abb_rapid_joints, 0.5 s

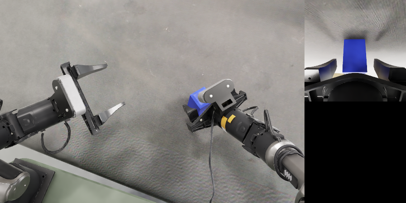R joints 27 107 -45 -59 -24 41, 347 -45 53, 47 61 -64, -79 62 1, 85. L joints -6 67 -8 46 -48 -6, 255 157 173, 76 -61 -20, 64 68 37, 86. Camera 8 -33 793, 37 13 -92, 34 -94 0
T_ROB_R: MoveAbsJ [26.5,106.8,-45.0,-59.4,-23.6,41.4], vmax, fine, tool0;
T_ROB_R: g_MoveTo 84.9;
T_ROB_L: MoveAbsJ [-5.6,66.9,-8.4,46.1,-48.0,-5.8], vmax, fine, tool0;
T_ROB_L: g_MoveTo 85.5;

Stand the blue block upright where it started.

T_ROB_R: MoveAbsJ [23.2,90.6,-32.5,-54.9,-23.9,37.1], vmax, fine, tool0;
T_ROB_R: g_MoveTo 85.8;
T_ROB_L: g_MoveTo 85.7;
